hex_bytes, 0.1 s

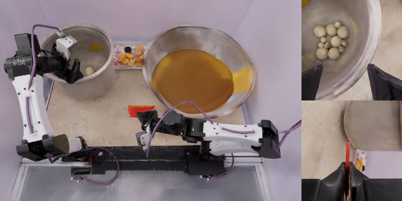R -23 742 296, -91 33 26, -17 -85 49, 6. L -288 630 451, 45 65 61, 77 5 -63, 74. Camera 965, 4 89 45, 100 -4 0

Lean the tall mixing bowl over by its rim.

7F58547867D47CC931FFF81C6AA8388A98147532E3
